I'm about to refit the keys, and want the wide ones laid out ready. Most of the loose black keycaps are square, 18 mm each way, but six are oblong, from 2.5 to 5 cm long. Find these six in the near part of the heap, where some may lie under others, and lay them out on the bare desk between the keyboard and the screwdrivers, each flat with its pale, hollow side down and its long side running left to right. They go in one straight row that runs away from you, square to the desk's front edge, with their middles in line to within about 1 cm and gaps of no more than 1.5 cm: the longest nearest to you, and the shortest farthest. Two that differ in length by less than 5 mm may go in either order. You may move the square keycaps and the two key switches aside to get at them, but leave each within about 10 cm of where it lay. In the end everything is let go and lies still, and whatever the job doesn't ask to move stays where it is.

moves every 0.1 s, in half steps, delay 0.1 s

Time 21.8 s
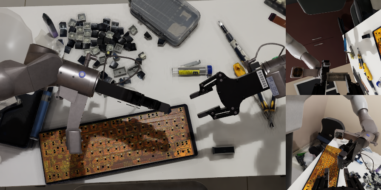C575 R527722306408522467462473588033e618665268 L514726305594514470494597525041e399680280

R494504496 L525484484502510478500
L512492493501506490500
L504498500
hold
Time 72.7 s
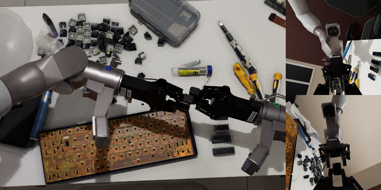C575 R525732315404493527518410540017e621676259 L526729309596504471487595471026e413683287

R498498498
hold
R526502492498502498490 L488500503
R553508486496502494490 L476500508
R555520490482510477490 L447500510494496502500
R544528501469518464490 L425498511488492507500
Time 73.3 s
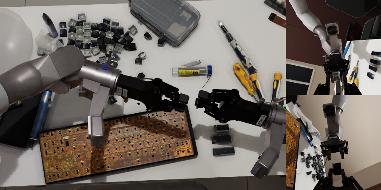C575 R531733313404498528514411543017e623674254 L523729309596504471487595470026e410682286

R532518504467520462490 L433502487471482514500
R525518506469518462490 L453502461457476521500
R521516507469518462490 L468504442457480521500
R519514507469518462490 L474500448463482517500
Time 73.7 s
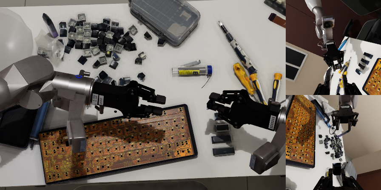C575 R538741314414534537497423563017e628665241 L512729307598508484484584448026e398675281

R517512509469518462490 L483500459473486512500
R515514509469518462490 L486502469481490509500
R511514507471518462490 L493502484490496507500
R509514507469516462490 L498502494e487510485
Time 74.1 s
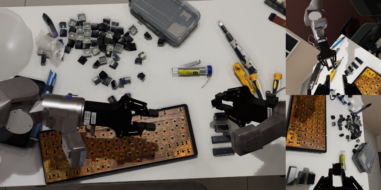C575 R543746316434566536488443581017e629663237 L508729300599514491484572432026e391668276

R507516508469516462490 Le489516485
R509516509469516462490
R506520506467514462490
R509522509469516460490
